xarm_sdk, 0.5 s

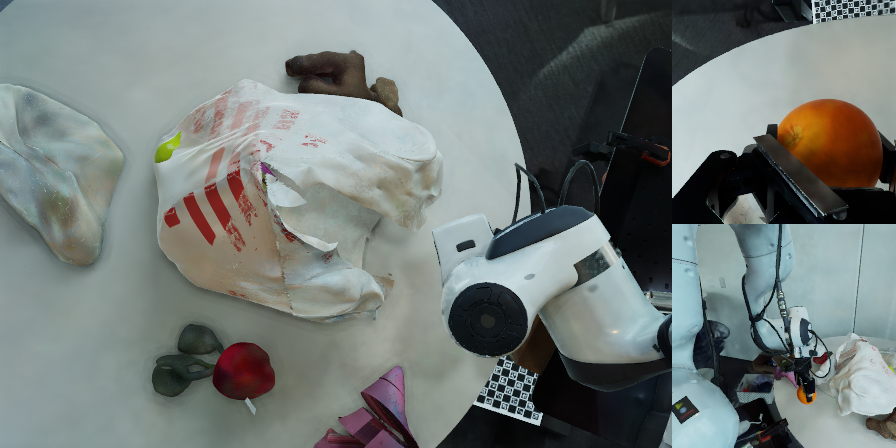R 331 189 114, -8 -28 -96, 4 96 -29, 65. Camera 472 361 1045, 7 -16 -98, -91 -41 0
arm.set_servo_cartesian([330.9, 188.5, 114.3, -163.2, -3.5, 176.7])
arm.set_gripper_position(628)

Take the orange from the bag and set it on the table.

arm.set_servo_cartesian([317.0, 180.1, 55.3, -162.2, -3.0, 176.7])
arm.set_gripper_position(246)
